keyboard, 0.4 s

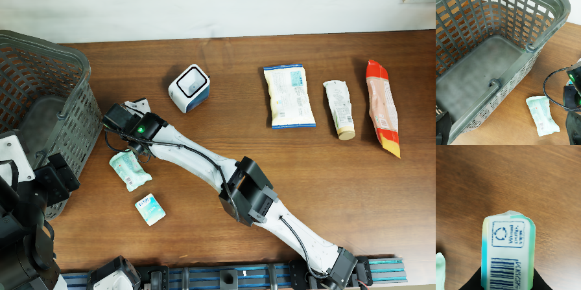R -189 857 363, -12 89 44, 93 -5 36, 21. L -317 544 170, -32 62 72, 91 0 41, 89. Camera 919, 0 93 36, 100 0 0

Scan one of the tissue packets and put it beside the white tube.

R> d17 r53 w34 i5 j4 x21
